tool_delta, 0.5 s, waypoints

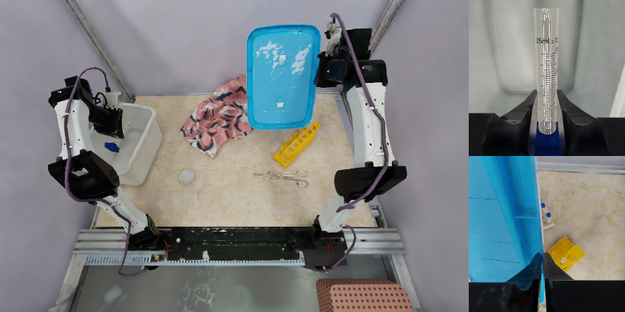R 265 508 571, -8 59 81, 100 4 7, 2. L -470 658 468, 7 93 35, 98 0 -19, 19. Camera 859, -3 87 48, 100 3 0

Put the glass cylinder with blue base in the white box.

R500500500500500500498 L471494606500500501481
